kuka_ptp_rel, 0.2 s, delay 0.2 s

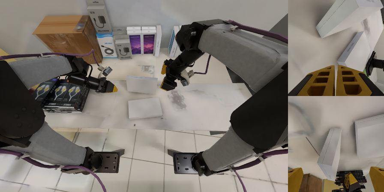R joints 11 112 97 -72 -27 111, 361 -83 136, -4 46 -89, -98 13 11, 88. L joints 11 111 74 -65 51 33, 328 163 92, 2 -79 -61, -30 -59 75, 0. Camera 84 3 525, 43 2 -90, 1 -100 -2

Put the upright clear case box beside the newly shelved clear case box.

R: PTP_REL {A1 0.06, A2 -0.05, A3 -0.08, A4 -0.09, A5 0.11, A6 0.34}
R: GRIP(87.9)
